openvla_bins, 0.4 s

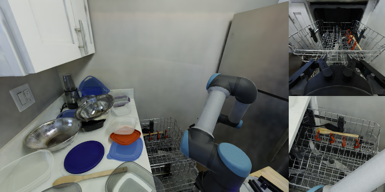R 426 353 1079, -86 51 5, -19 -41 89, 70. Camera 540, 1 -91 -42

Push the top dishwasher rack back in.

114 136 128 128 128 128 255
